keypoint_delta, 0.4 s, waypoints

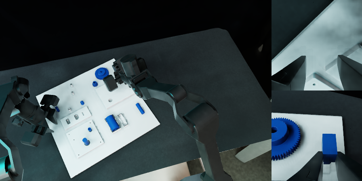R -84 759 517, -47 55 69, 83 0 56, 9. L -326 764 264, 26 96 -6, 24 0 97, 28. Camera 807, -1 88 48, 100 2 0

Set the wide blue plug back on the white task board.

R500516501508499505494499495 L500500500501500504499500495
